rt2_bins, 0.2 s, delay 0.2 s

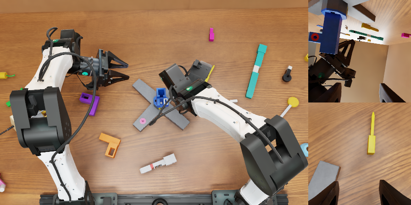R 370 -112 93, 53 -28 -80, -44 -90 3, 46. L 400 120 157, 3 -92 -40, 99 9 -13, 43. Camera 21 36 913, 34 -1 -94, -2 -100 0

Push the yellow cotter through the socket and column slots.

0 130 123 120 126 126 124 134 128 128 128 128 128 128 142
